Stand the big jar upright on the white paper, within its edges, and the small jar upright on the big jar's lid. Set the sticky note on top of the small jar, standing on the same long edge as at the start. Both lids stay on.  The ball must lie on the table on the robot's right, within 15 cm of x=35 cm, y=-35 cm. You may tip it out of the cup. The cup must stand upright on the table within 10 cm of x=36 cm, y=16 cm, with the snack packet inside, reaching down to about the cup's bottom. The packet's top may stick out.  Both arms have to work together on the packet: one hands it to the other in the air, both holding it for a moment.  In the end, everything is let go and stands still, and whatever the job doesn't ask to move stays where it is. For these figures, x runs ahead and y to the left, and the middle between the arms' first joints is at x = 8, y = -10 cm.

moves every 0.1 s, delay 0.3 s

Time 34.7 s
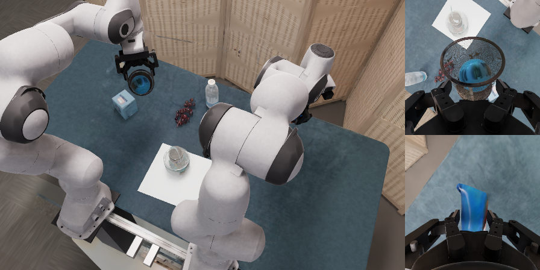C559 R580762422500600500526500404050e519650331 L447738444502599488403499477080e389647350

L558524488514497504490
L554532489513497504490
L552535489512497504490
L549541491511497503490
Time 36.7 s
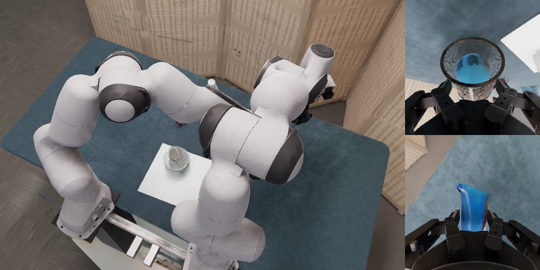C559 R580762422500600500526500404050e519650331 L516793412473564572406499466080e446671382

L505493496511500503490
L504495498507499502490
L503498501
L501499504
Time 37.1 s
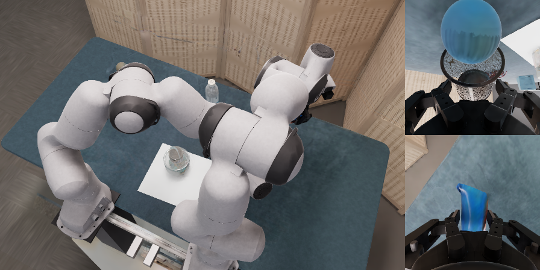C559 R580762422500600500526500404050e519650331 L517791409470549582406499466080e452676378

L500498502
L501498500
L501498500
L500498501
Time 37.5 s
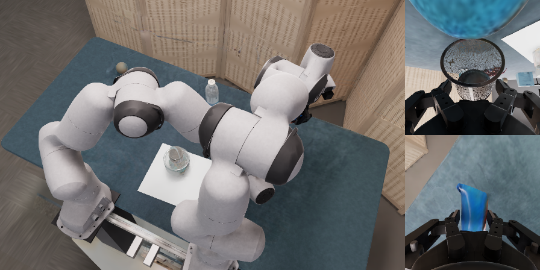C559 R580762422500600500526500404050e519650331 L518791409469547582406499465080e454678377

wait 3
L497494510493501498490
L493488520487501495490
L485474534478501492490
L479466537473502491490
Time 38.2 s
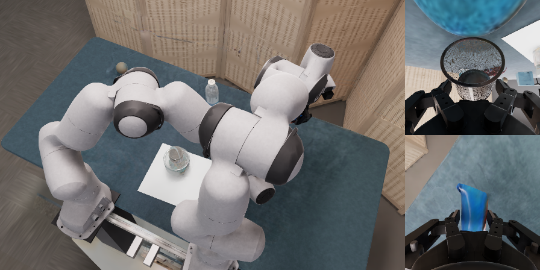C559 R580762422500600500526500404050e519650331 L518790410470549582406499466080e449674378

L475456527474506492490
L472448517477508494490
L472445501481509496490
L474443498483510496490
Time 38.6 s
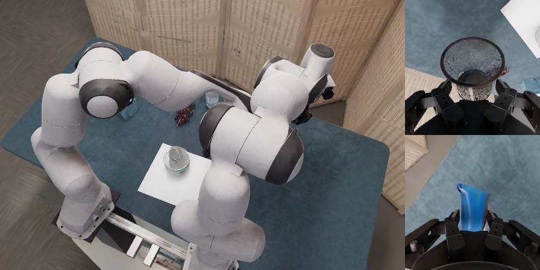C559 R580762422500600500526500404050e519650331 L511776425480577560405499470080e428658377

R489499500500502503490 L471449497483511498490
R489499500500502503490 L480471498488508498490
R482498500501503504490 L478472500486508499490
R490499500501503503490 L488485498490506499490
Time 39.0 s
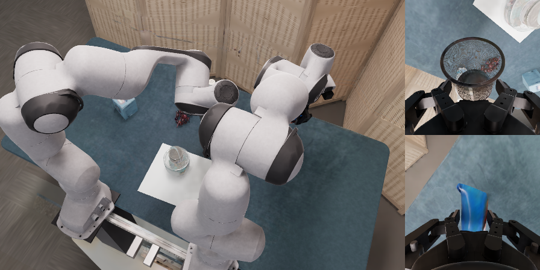C559 R579762422499600500525501403050e519650331 L499752426492591540401498485080e406647362

R471498499500505508490 L473473501484509499490
R454497501501509512490 L462475497478515502490
R438494501501512515490 L452480499470518502490
R437494500502513516490 L453485504472518503490
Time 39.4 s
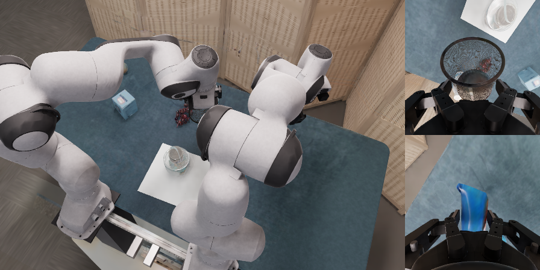C559 R572761422492600501519503402050e517649328 L491743426496597526400497496080e395646353

R438495500502513517490 L457504499473517505490
R438496501502513516490 L459513500474516506490
R437495501501513516490 L458526502475516506490
R437494501502513516490 L457536504475516507490
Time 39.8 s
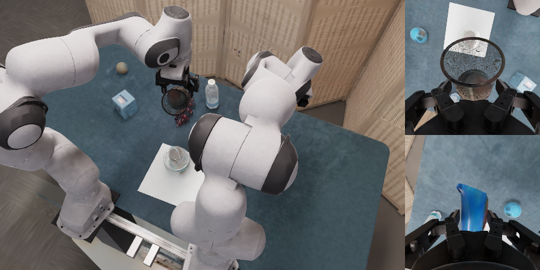C559 R546759422470595507499507400050e513648322 L470738425492598485403495525080e391646355

R439494501502513516490 L464549503480514508490
R438495501502513516490 L470554504484512509490
R439495502502513515490 L475556503487511508490
R443495502502512514490 L476557503488509507490
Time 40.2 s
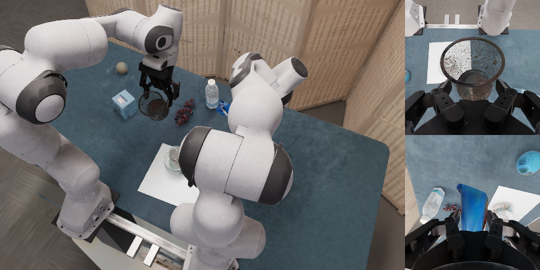C559 R519757422450585516478505403050e509646315 L451753426475586455412499547080e400647370

R456496501502510511490 L479553505491508506490
R467497501502507508490 L482547504492507506490
R485498502501504504490 L489539503494505504490
R496499501 L493536503496503502490
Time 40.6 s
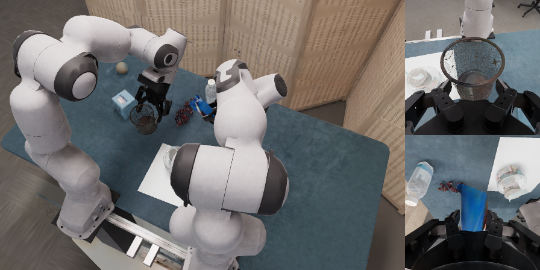C559 R495755422438573527461501408050e507646309 L441777426459573445420500559080e411653387

R502499502 L495532503498502501490
L497530502
L500523502
L500517502
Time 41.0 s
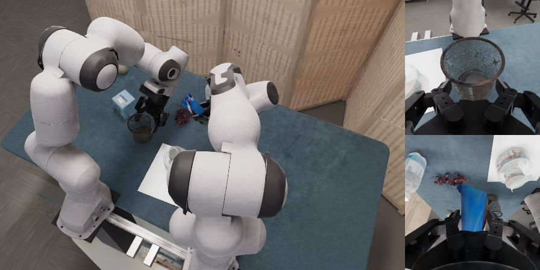C559 R492755422437571530457500410050e506646307 L437793426453567442423501564080e419660397

L500509501
L500507502
L500505501
L500503501
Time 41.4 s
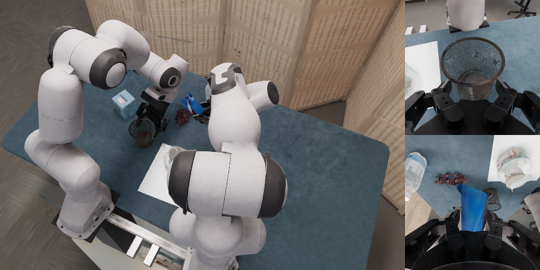C559 R492754423436571530458500409050e506646307 L437800426453567442423501564080e421664401

hold
hold
hold
hold
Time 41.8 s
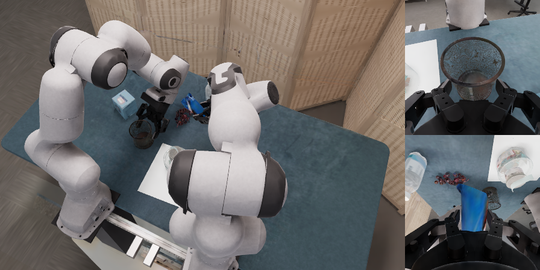C559 R492754423436571530458500409050e506646308 L437801426453567443423501564080e422665402

L500500500500500501514
L500500500500500501506
L505490506500501500506
L510480513
L516468519500499500500
L517464519499498500500
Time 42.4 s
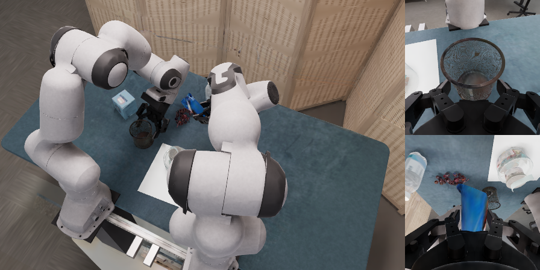C559 R492754423436571530458500409050e506646308 L437801427452567443423500564085e422664402

L519464514499490500500
L519463509500483500500
L517465503500475500500
L517466497500472500500
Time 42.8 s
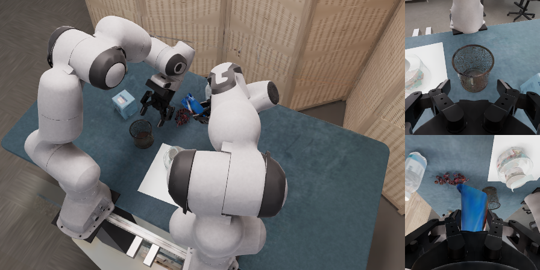C559 R492754423436571530458500409050e506646308 L445786435456567440420500560085e420663401

L517469494500470500500
L517469494501470500500
L516468494501470500500
L516468494501470500500
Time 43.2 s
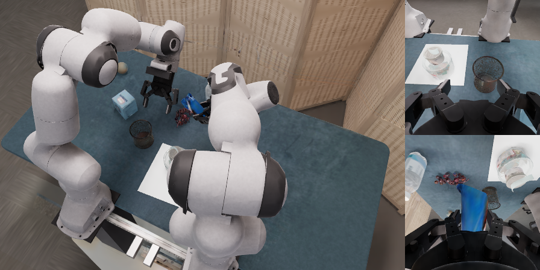C559 R492754423436571530458500409050e506646308 L451774436478567429404499529085e415660398

L517470494501471500500
L517470494501471499500
L517470495501470499500
L516470495501469500500
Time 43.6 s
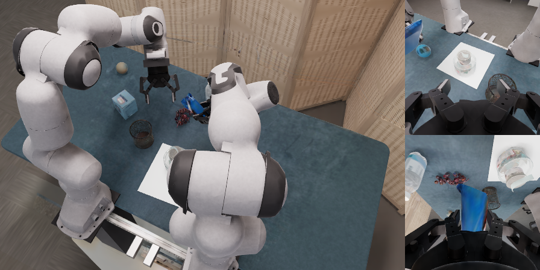C559 R492754423436571530458500409050e506646308 L458760434511568428401498484085e407653389

L516470494501470500500
L517470494502470500500
L516471495502471500500
L515472495501473500500
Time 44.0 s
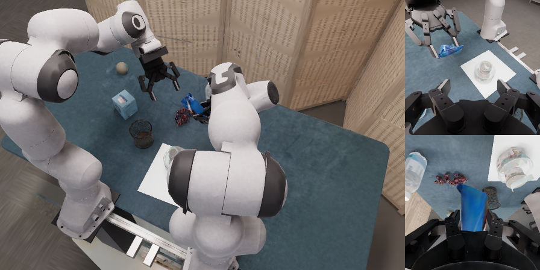C559 R492754423436571530458500409050e506646308 L466745433544569443422498438085e395647371

L512479497500479500500
L509485498501484500500
L505494499500492500500
L501499499
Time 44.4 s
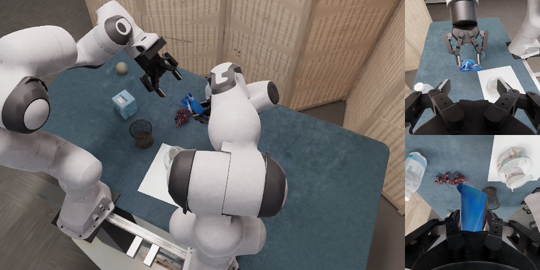C559 R492754423436571530458500409050e506646308 L472733432562570465451499413085e387646354

hold
hold
hold
hold
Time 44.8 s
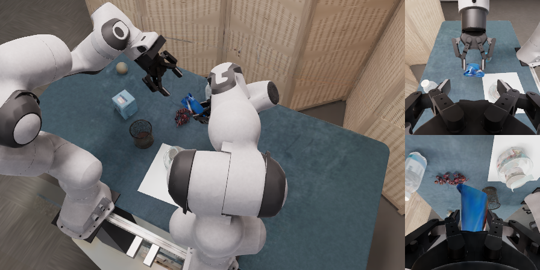C559 R492754423436571530458500409050e506646308 L473732432564571469457499410085e385647348

hold
L510510495
L519519490
L524526489501499500500
L521523491
L514515494
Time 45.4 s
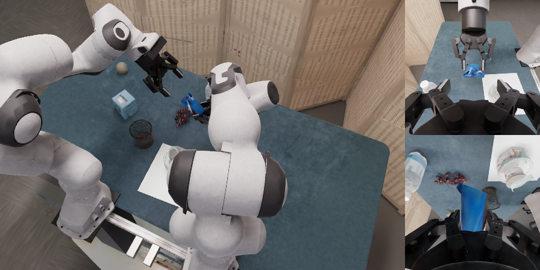C559 R492754423436571530458500409050e506646308 L477735429564570469457499410085e385647350

L511512496
L507507499
L505506499
L503503499
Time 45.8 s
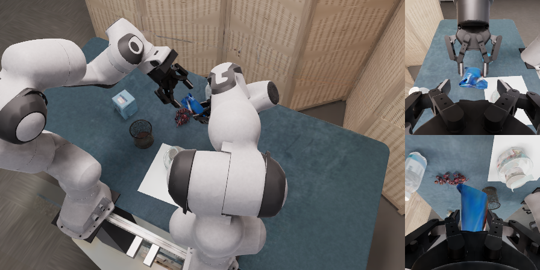C559 R492754423436571530458500409050e506646308 L483742426564570470457500409085e388646352

L502502500
hold
hold
hold
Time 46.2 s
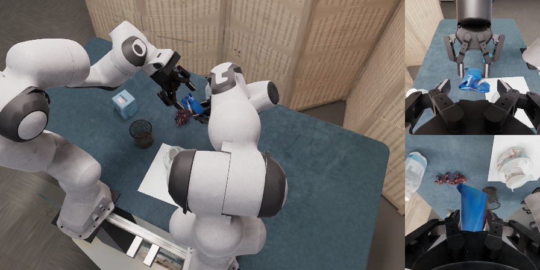C559 R492754423436571530458500409050e506646308 L485744426564570470458500409085e389646353

L500500500501500500460
L500500500501500500460
L500500499500500500460
L500500499500500500460
L500500499500500500460
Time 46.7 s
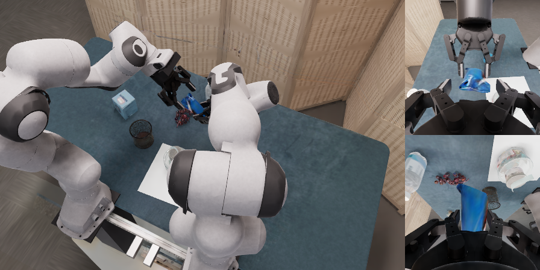C559 R492754423436571530458500409050e506646308 L485744426564570470458500409077e389646353

L500499501500500500460
R498499499 L500499501500500500460
R498499499 L500500501500500500460
R498499499 L500500501500500500460
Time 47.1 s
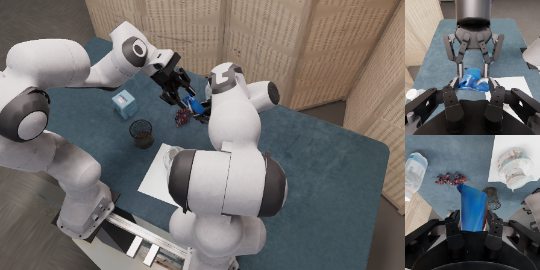C559 R492755423436571530457500409050e506646308 L485744426564570470457500410054e389646353

hold
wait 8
R498499499500499500526 L500499501
R498499499500499500526
R498499499500500500526
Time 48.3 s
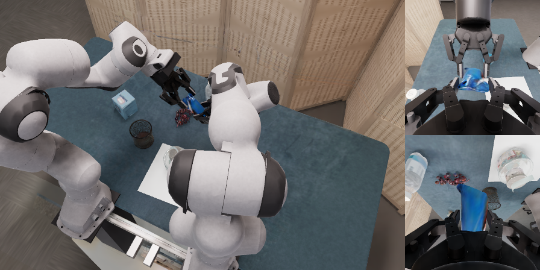C559 R492754423436571530458500409050e506646308 L485744426564570470457500410054e389646353

R501500499500500500519
R511492496500501500510
R518483493
R528473487498500496500
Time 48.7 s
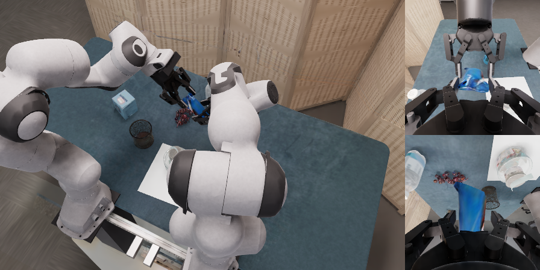C559 R491754423436571530458500409075e506646306 L485743426565570470458500409054e389646353

R533471483496500493500
R536476482492500485500 L489501500502506503490
R539483482489500479500 L479501501505512505490
R535489484487500474500 L464500504507520508490
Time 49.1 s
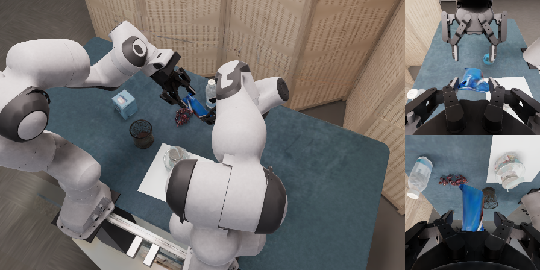C559 R501745418440575528458500409076e504646300 L485744426564570470457500409054e389646353

R533492484487500473500 L456501504509525510490
R532495485487501474500 L451503505511527512490
R531494486488501476500 L452506505512528511490
R524495490491500481500 L451509503513528509490
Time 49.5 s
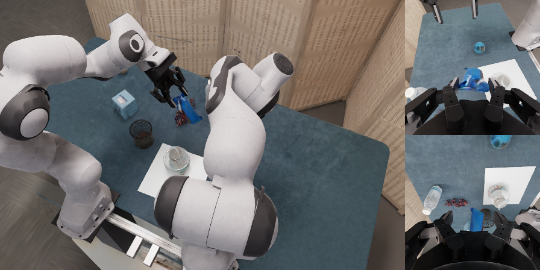C559 R517739411470594514458500409076e499648293 L471745427546580463434503425054e388646353

R518496493493500486500 L450510504514528508490
R509498496497501493500 L451512504514526507490
R504499499 L454515503514526506490
L465514503511520504490
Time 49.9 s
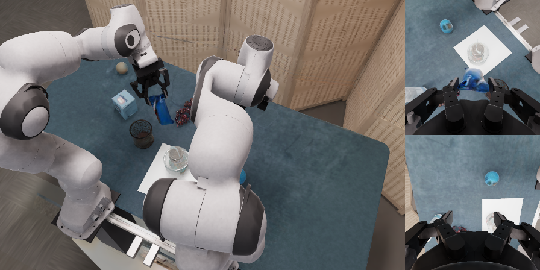C559 R526738407496600501458500409076e495648293 L453747429521591464411503455054e388646352

L473511502509514503490
L488504501504507501490
L497501500
hold
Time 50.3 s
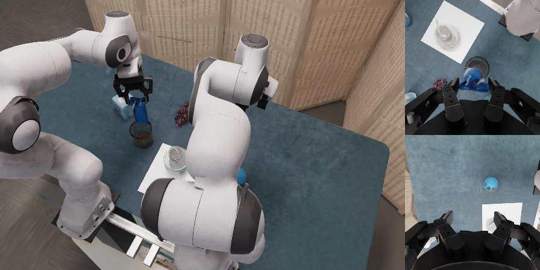C559 R527737406500600500457500410076e495648293 L435753431502598479400500490054e384648345

hold
hold
hold
L501512497
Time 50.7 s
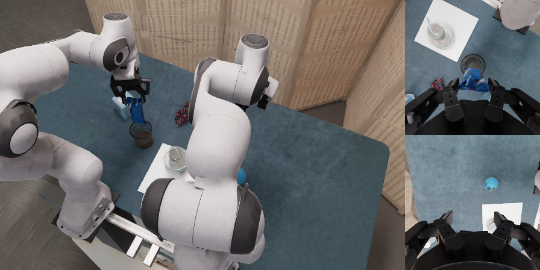C559 R528737406500600500457500410076e495648293 L434753431502598479400500491054e384648344

L502524494
L503536492
L503537492
L502537493
L501537493
L502532494
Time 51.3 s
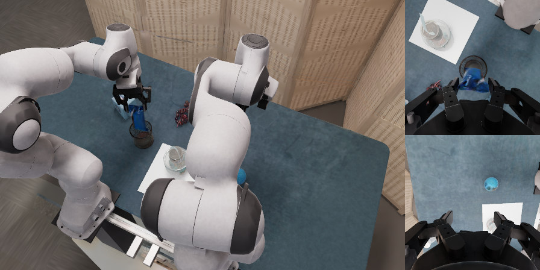C559 R528737406500600500457500410076e495648293 L434766428502598479400500491054e385647347

L502526495
L502517497
L501514498
L501509499
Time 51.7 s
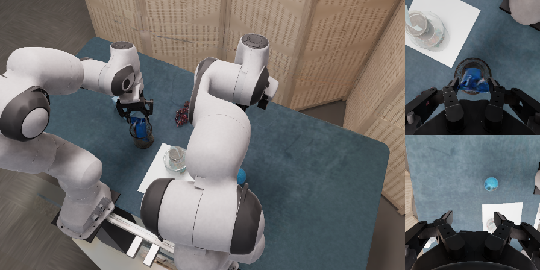C559 R528737406500600500457500410076e495648293 L435779425502598479400500491054e389646353

L501507499
L501503499
hold
hold
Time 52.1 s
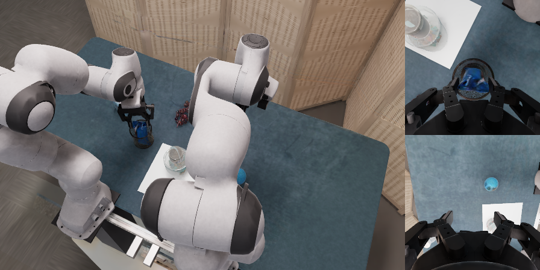C559 R528737406500600500457500410076e495648293 L435783424502598479400500491054e390646357

hold
L501500500501501500521
L501500500501501500521
L500500499500500500521
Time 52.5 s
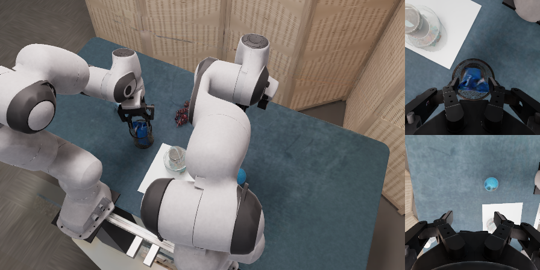C559 R528737406500600500457500410076e495648293 L435784424502598479400500491054e391646357

L499500500500500500514
L499486503500500500506
L499473506
L498456509
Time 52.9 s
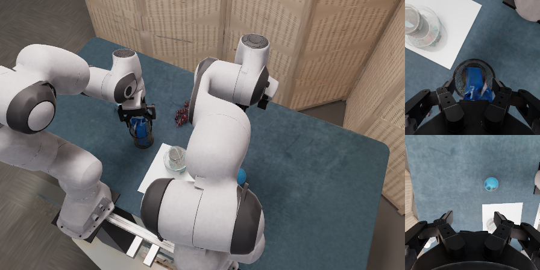C559 R528737406500600500457500410076e495648293 L435784424502598479400500492074e390646355

L498451510
L498449511
L498450511
L498460509
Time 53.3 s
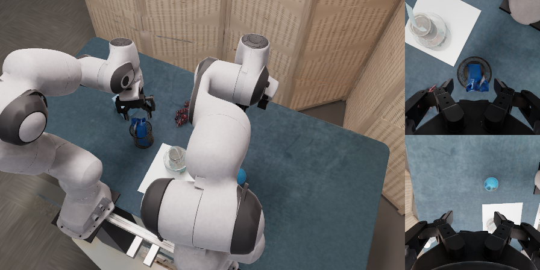C559 R528737406500600500457500410076e495648293 L435771427502598480400501492074e387647349

L498468507
L498486503
L498496501
L499502499
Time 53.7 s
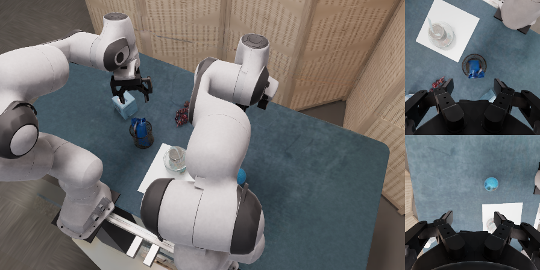C559 R528737406500600500457500410076e495648293 L435750431502598480400501492074e383648342

hold
hold
hold
hold
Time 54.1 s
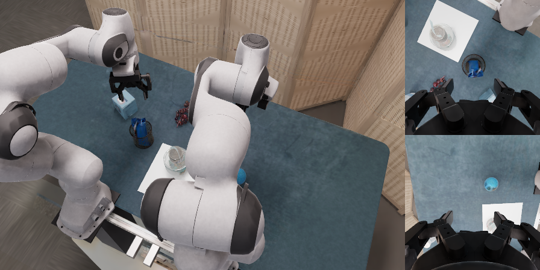C559 R528737406500600500457500410076e495648293 L434749432502598479400500492074e383648342

hold
hold
hold
hold
